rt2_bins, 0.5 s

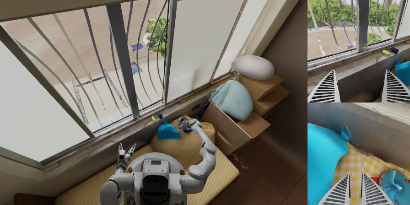R 670 -254 306, 38 36 -85, 82 -57 12, 28. L 336 258 536, 92 1 -38, 1 -100 1, 119. Camera -104 -6 1675, 64 3 -77, 4 -100 -1

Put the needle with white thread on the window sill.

0 127 132 116 128 128 125 232 128 128 128 128 128 128 2
